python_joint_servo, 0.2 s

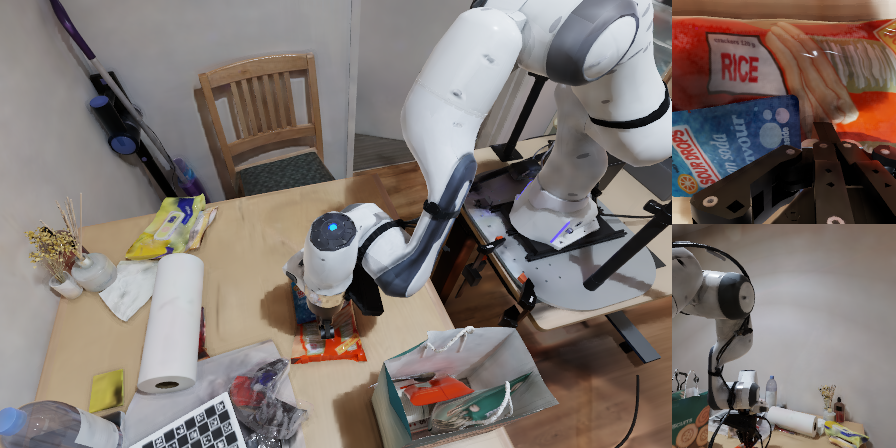R joints 0 40 9 -112 -18 155 31, 613 100 25, 7 -2 -100, 13 99 -1, 0. Camera 674 429 788, -17 -61 -77, -96 27 0
arm.servo_j([-0.006, 0.694, 0.165, -1.963, -0.308, 2.712, 0.542])
arm.gripper.move(0.000)

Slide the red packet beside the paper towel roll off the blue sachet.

arm.servo_j([0.057, 0.673, 0.159, -2.015, -0.317, 2.746, 0.614])
